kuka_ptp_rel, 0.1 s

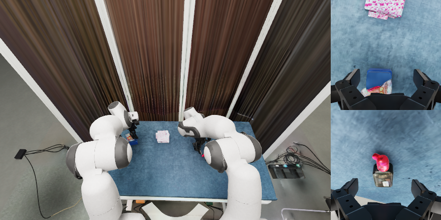R joints 8 37 5 -101 -21 101 -62, 509 -210 75, -47 -41 -78, 66 -76 0, 85. L joints 9 22 -1 -116 -21 137 52, 600 288 131, 4 -25 -97, -96 -27 3, 85. Camera -62 28 1162, 65 4 -76, 4 -100 -2

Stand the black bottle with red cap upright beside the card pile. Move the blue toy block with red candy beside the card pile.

R: PTP_REL {A1 -0.04, A2 0.03, A3 0.04, A4 0.05, A5 -0.08, A6 -0.05, A7 -0.12}
R: GRIP(84.5)
L: PTP_REL {A1 0.03, A2 0.02, A3 -0.02, A4 0.02, A5 0.11, A6 0.02, A7 -0.06}
L: GRIP(85.0)
